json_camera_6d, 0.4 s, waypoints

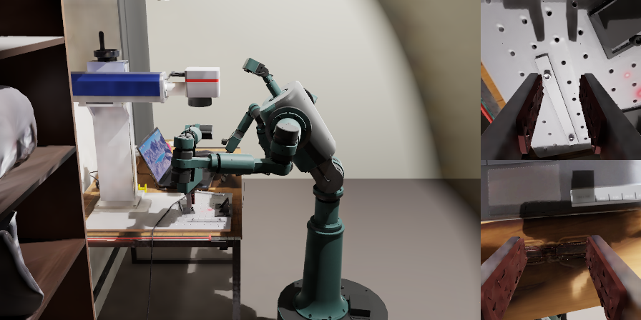R -73 -12 2235, -49 79 38, 17 -33 93, 36. L -188 162 1787, 0 95 32, 28 -30 91, 23. Base. Head 17 64. Camera 855, 0 -94 -34
{"right": {"position": [-0.073, -0.012, 2.235], "rotation": [-0.856, -0.517, -0.025, 0.174, -0.333, 0.927], "gripper": 0.036}, "left": {"position": [-0.188, 0.162, 1.787], "rotation": [-0.959, -0.091, 0.270, 0.285, -0.304, 0.909], "gripper": 0.023}, "base": [0.000, 0.000, 0.000], "head": [0.300, 1.119]}

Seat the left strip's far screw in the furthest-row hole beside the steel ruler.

{"right": {"position": [-0.073, -0.012, 2.234], "rotation": [-0.856, -0.516, -0.026, 0.173, -0.333, 0.927], "gripper": 0.034}, "left": {"position": [-0.182, 0.187, 1.777], "rotation": [-0.996, -0.036, 0.081, 0.088, -0.313, 0.946], "gripper": 0.022}, "base": [0.000, 0.000, 0.001], "head": [0.299, 1.118]}
